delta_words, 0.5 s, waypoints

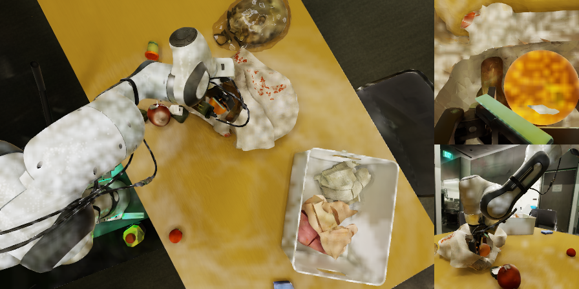R 19 846 210, 27 94 -21, -73 35 59, 82. Camera 886, 1 100 7, 100 -1 0

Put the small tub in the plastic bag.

R left 56 up 123 away 43 tipaway 2 cw 5 tipleft 1 open 1
